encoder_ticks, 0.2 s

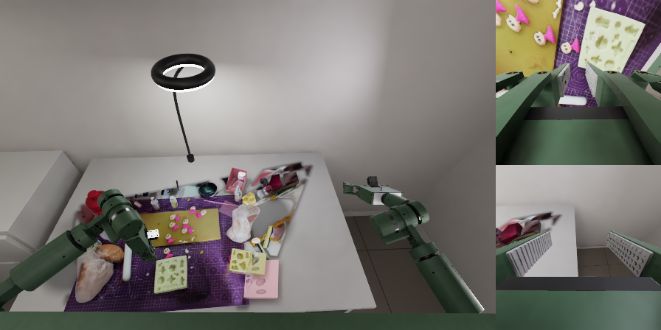R joints 112 -88 72 77 -9 -52 -157, 671 -429 174, 75 -2 -66, -2 -100 2, 85. L joints -100 -78 135 -99 -16 97 20, 434 327 75, 0 0 -100, -92 -40 0, 27. Torso joints 344. Base. Camera 114 -2 905, 67 -1 -74, 0 -100 1
3317,1049,2872,2927,1942,1461,257,85,907,1165,3585,925,1865,3150,2278,27,344,0,0,2048

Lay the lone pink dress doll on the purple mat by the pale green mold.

3317,1049,2872,2927,1942,1461,257,85,915,1116,3546,955,1910,3158,2132,32,344,0,0,2048
